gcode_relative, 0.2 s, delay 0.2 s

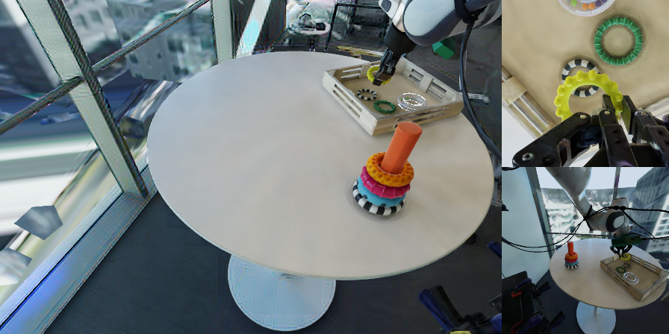R 751 -142 96, 24 -10 -97, -63 74 -24, 14. Camera 281 510 499, 61 -32 -72, -47 -88 -1

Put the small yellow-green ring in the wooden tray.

G91 G1 X0.8 Y-24.2 Z-9.3 A-0.3 B-0.9 C-0.3 S0.0
